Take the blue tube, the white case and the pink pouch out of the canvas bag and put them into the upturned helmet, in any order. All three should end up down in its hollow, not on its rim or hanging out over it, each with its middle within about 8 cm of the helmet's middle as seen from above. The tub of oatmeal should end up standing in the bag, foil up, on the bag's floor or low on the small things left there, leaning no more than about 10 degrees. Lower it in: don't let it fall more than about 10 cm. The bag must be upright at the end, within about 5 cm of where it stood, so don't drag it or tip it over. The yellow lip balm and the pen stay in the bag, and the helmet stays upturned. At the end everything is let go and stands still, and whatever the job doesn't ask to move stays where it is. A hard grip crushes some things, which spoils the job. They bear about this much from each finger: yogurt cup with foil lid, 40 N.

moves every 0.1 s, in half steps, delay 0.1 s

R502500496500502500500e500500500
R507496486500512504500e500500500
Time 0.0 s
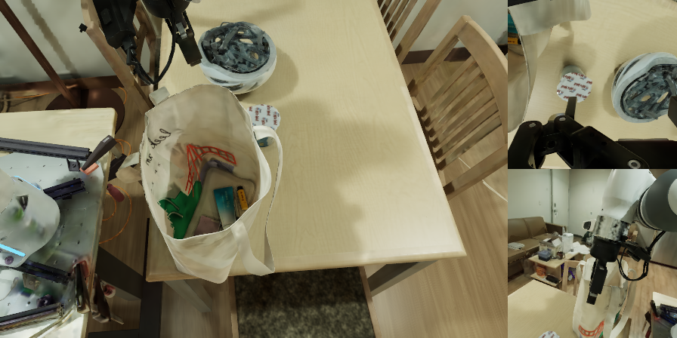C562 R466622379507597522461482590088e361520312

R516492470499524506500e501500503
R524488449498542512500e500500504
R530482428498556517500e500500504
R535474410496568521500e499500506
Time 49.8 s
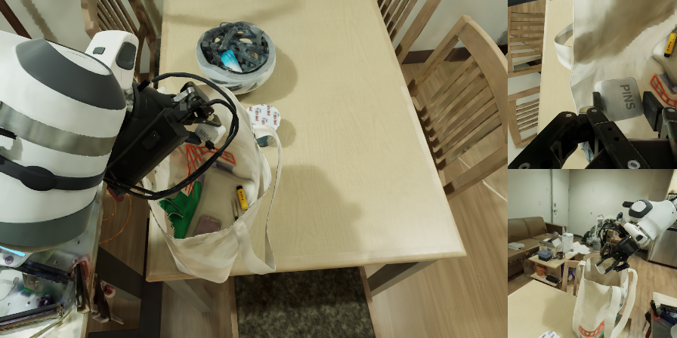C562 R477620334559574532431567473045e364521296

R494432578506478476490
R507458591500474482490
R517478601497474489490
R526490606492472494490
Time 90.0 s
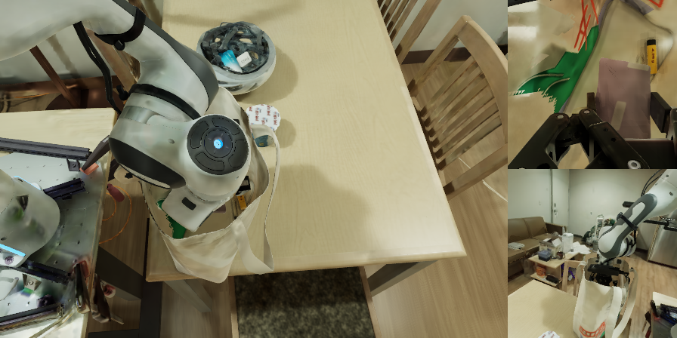C562 R474667323486596524598510519056e397522315

R497370505497496496490
R498368508499496497490
R500368509499496497490
R503360508498494499490
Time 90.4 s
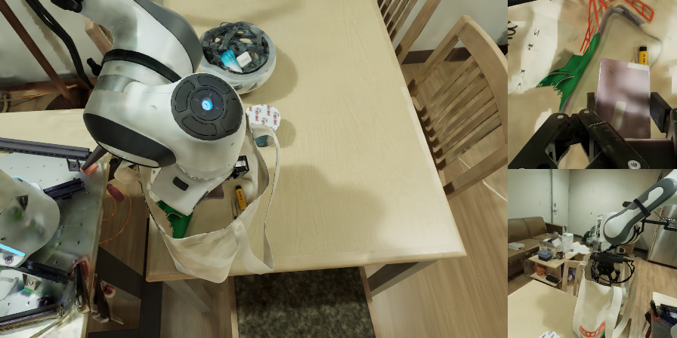C562 R474651324487596524597507524056e384519314

R506352510496492498490
R511336514496490498490
R512326520497490496490
R515328541496488498490
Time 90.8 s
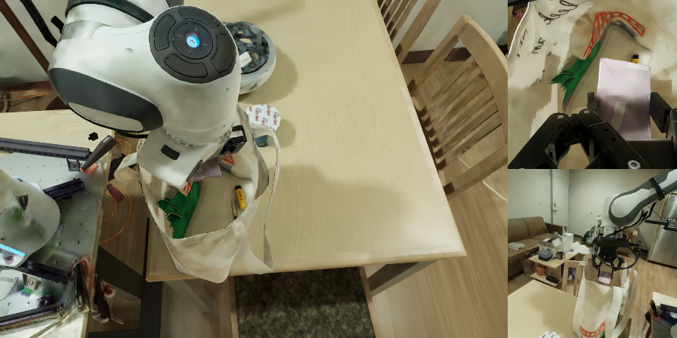C562 R474629327488596524595504532056e372519313

R518334561498488499490
R520374578496492500490
R522412588496496500490
R520442592
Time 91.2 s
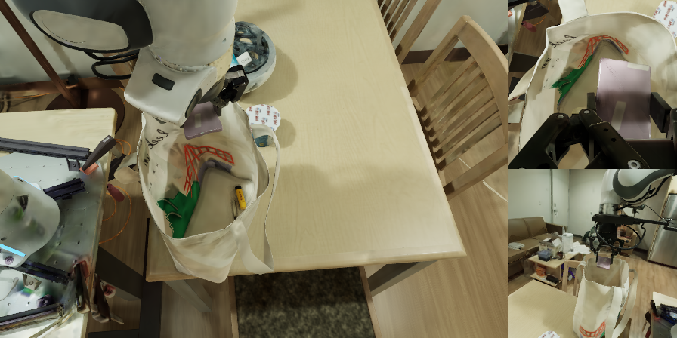C562 R476613337489597523593501538056e367519313

R517462572498500504490
R517470576
R520476583500502504490
R525478596500502504490
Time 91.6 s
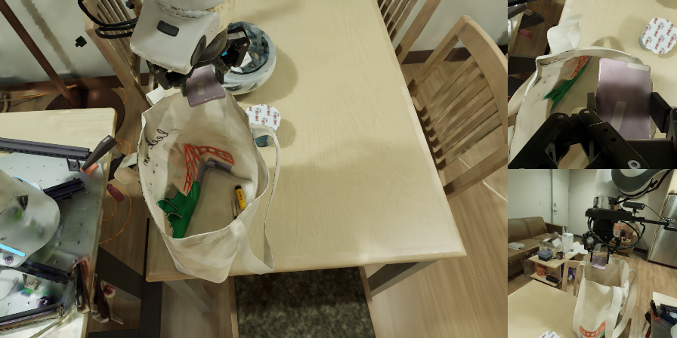C562 R476610348489597521592501540056e368519314

R524480584
R527484588500502504490
R529488592
R532492600502502505490
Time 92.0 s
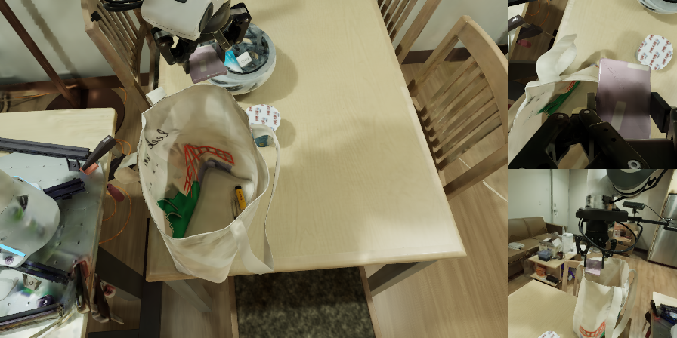C562 R476611361487597520590503543056e372519316

R531492588
R532500591
R533508593501504503490
R532514600502502501490
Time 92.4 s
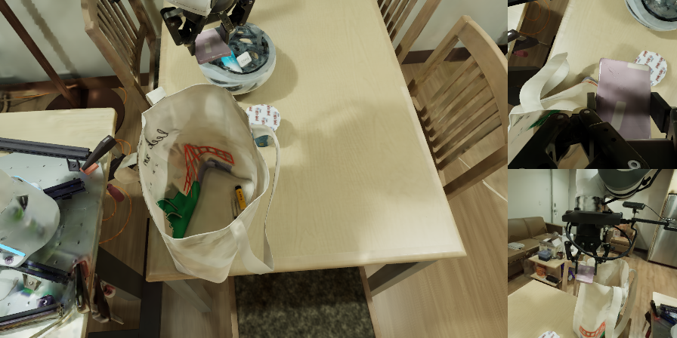C562 R478613373486597520589504545056e378519318

R528508586
R528516586
R529520587502504501490
R530528594
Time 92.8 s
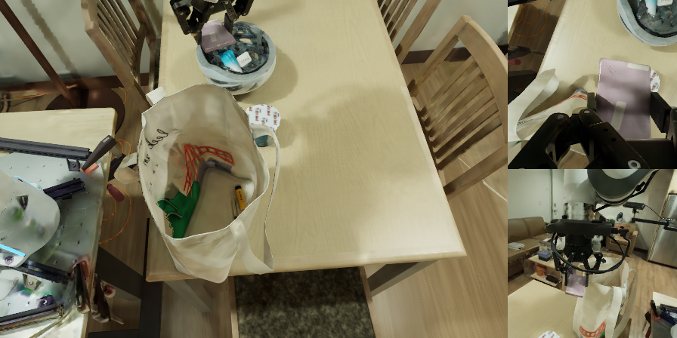C562 R479617382486597520589504546056e383519321

R529522583
R529528583502504501490
R531532584
R532538591503504499490
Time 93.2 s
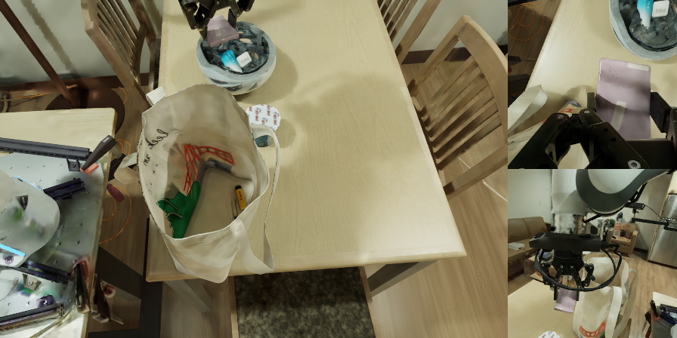C562 R480624392486597520588503548056e389521324

R529530578
R530534581502504501490
R531536584
R533542589502502501490
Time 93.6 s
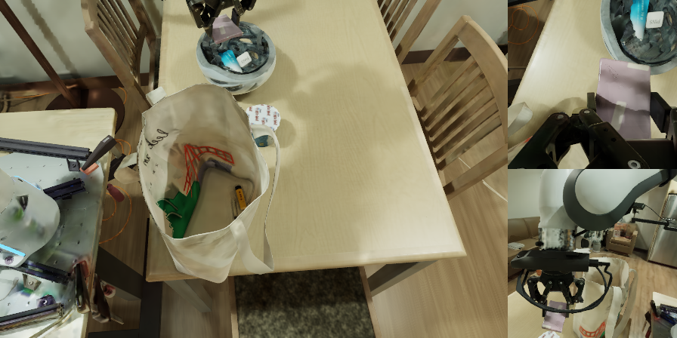C562 R481632403486597521587502549056e397523329

R530534576
R531540579
R533542580
R534548587497504501490
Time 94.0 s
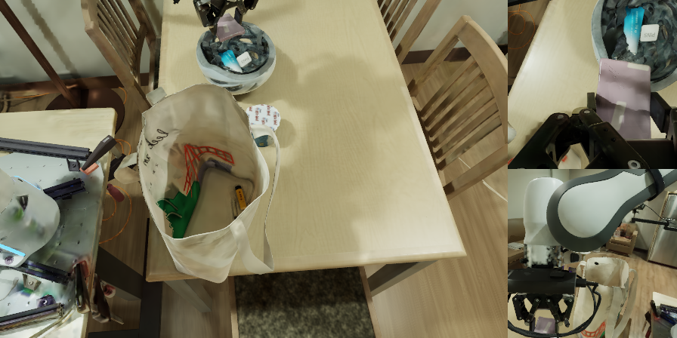C562 R482638411485596522587502550056e403526332

R531540575e567540532
R530544576497502501490e568544535
R532548577
R533554580497502501490
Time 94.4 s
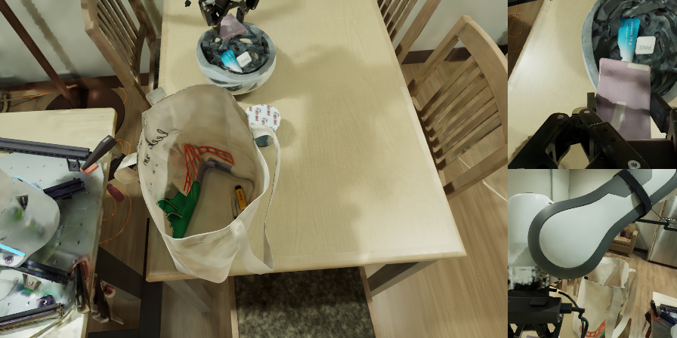C562 R482646421484596521586503552056e410531337

R533544567
R530552569
R528558573
R525564578497504501490
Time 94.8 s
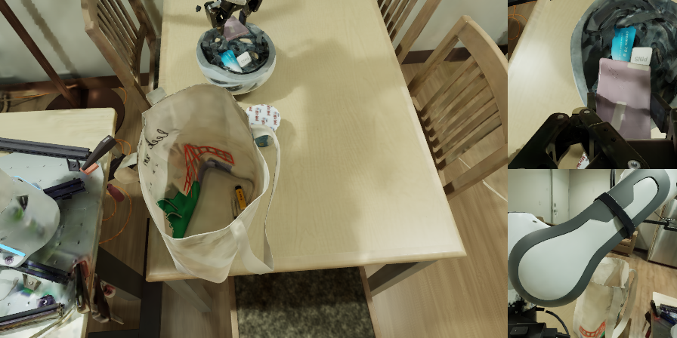C562 R483655430483596521585504553056e418537342

R522554566
R520562562
R520568558
R516578556497504496490
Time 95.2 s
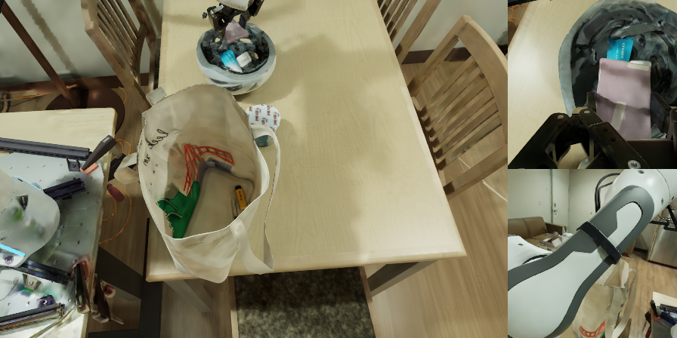C562 R482665437481596521584505554056e423544347

R516566547
R516572542
R522576536497506496490
R524576533497506496490
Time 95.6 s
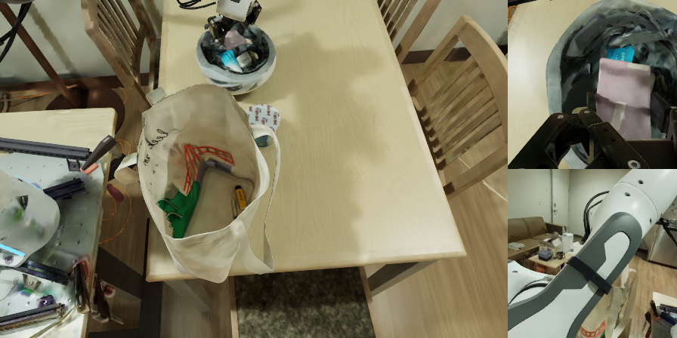C562 R481676441481596521584504554056e427550351

R525560526497506496490
R525554522497506496490
R524546519497506496490
R525542517496506495490
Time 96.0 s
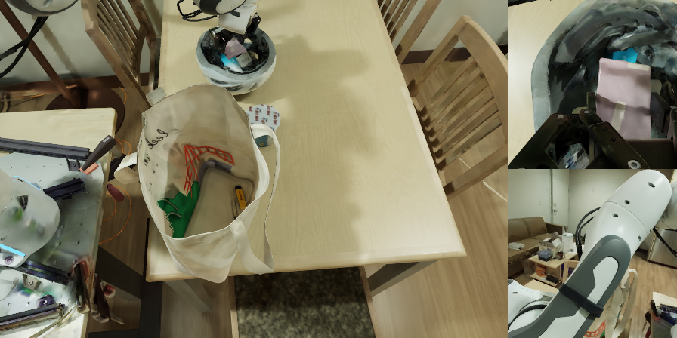C562 R481684442481596522584504554056e429555353

R523538516496506495490
R523530516496506495490
R522526514496506495490
R521522511496504495490
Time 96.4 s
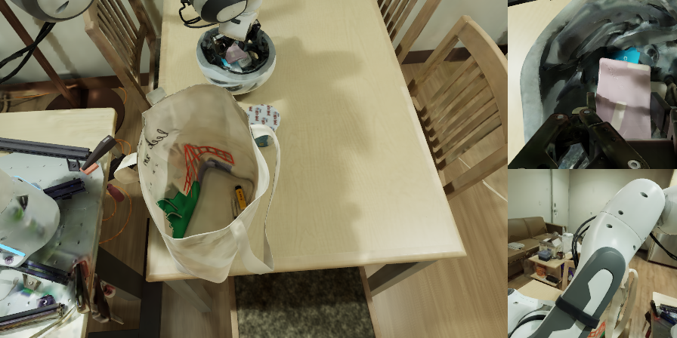C562 R481688443481596522584504553056e431557355

R520522508496504495490
R519522507496504495490
R519524507496506495490
R519520507496504495490
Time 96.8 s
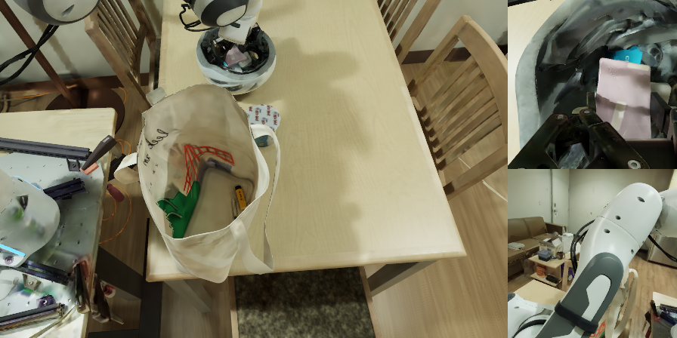C562 R480691443482596522585504553056e431559355

R519514507496504495490
R520508508496504495490
R520504508496504495490
R520504508496504495490
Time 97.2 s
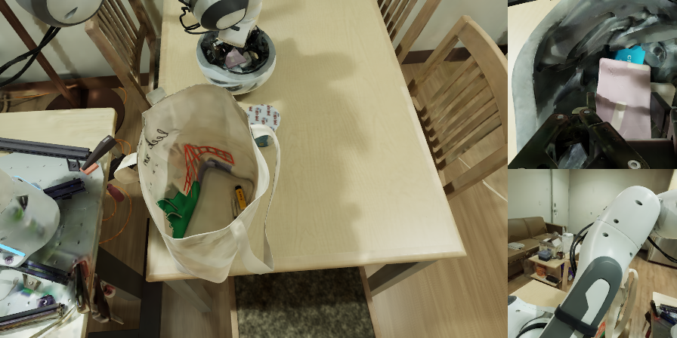C562 R480692443482596522585504553056e432559356

R520504508496504495490
R518504509497504496490
R512504508
R504504505
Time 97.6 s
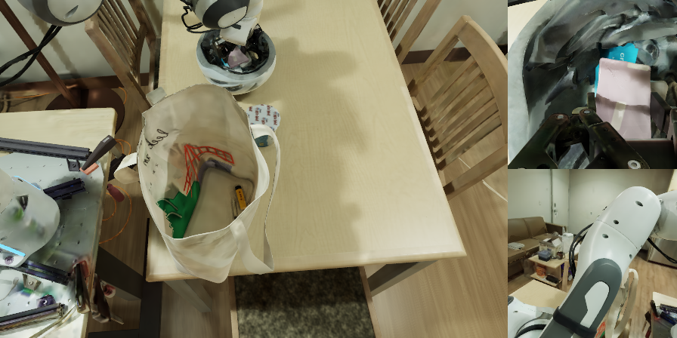C562 R482692444484596521585503552056e431560356

hold
hold
hold
R499496497
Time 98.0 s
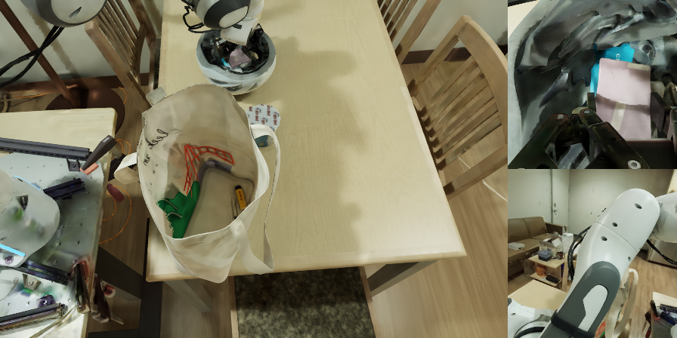C562 R483693444484596521586503551056e432561357

R499496497
R499496497
R497498496
R497498496
R497498496
R497498496
R497498496
R497498496
R497498496
R497498496
R496498498
R496498498
R496498498
R496498498499500502517
R496498498499500502517
R498496499500500500517
R499496502500500500511
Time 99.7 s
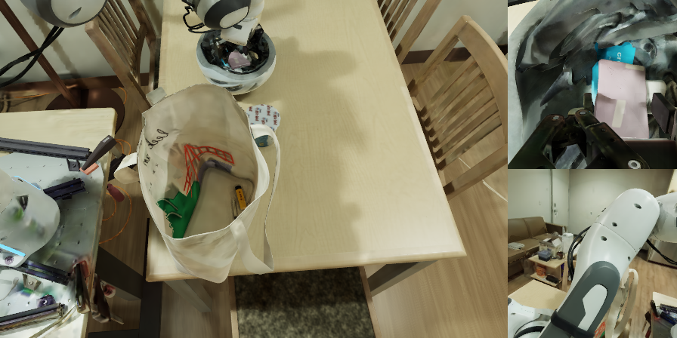C562 R483693444484596521586503551071e432561357

hold
hold
hold
hold
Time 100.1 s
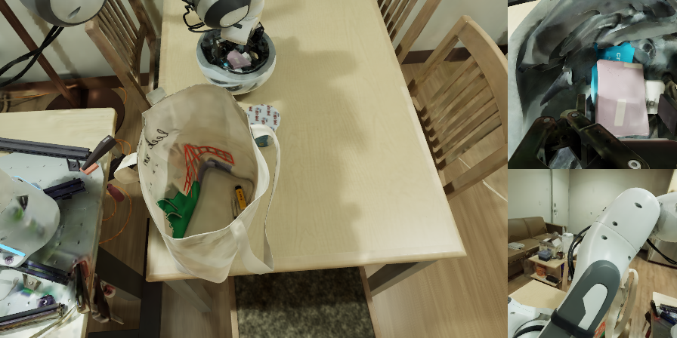C562 R483692444483596521585504552073e431559356

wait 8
R505482496500496500500
R508464493500490500500
R519428485501480498516
R531396480504470497516
R543380459505464496513
R553376442506462497500
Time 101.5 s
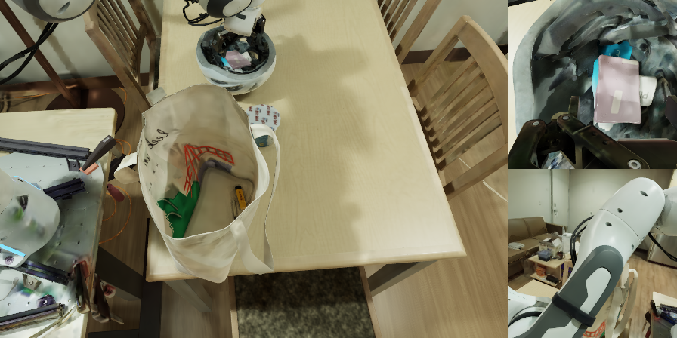C562 R486678440482596519579503561088e430554352

R555406425506468497500
R552438417505474498500
R544466415505478498500
R535488415504482500500
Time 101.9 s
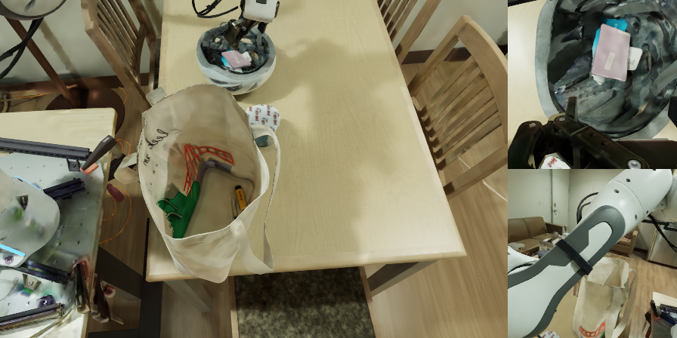C562 R495667428481596518572501569088e430549345

R532496415504484500500
R530498416504486500500
R531500415504488500500
R531502415504490500500
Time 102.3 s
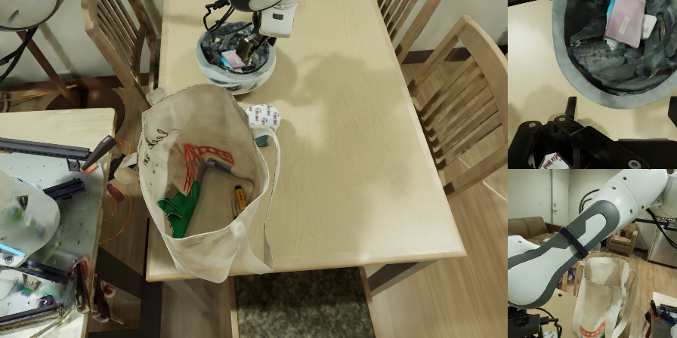C562 R500668417480596518569501572088e431547339

R531504415504490500500
R531512415506490501500
R531518415506490501500
R531522415506492501500
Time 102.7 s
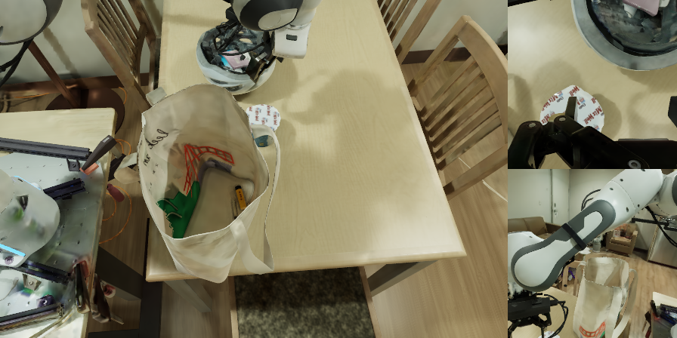C562 R506670401479596518567501574088e432546334

R529532418506492501500
R528542424506492501500
R525548434506492501500
R520540461506494501500
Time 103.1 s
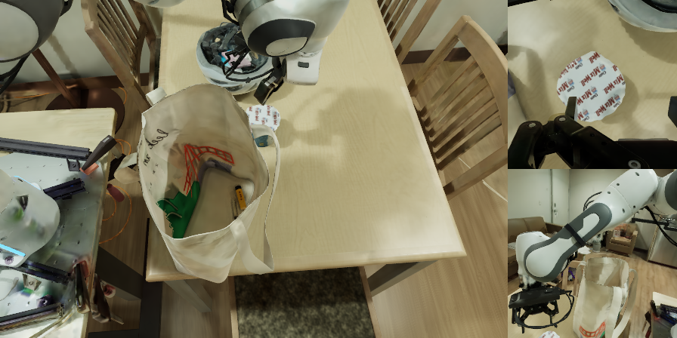C562 R509673390477596517566502575088e434547330

R519542472507494499500
R520540479505496498500
R521540481506496497500
R523538482506496497500
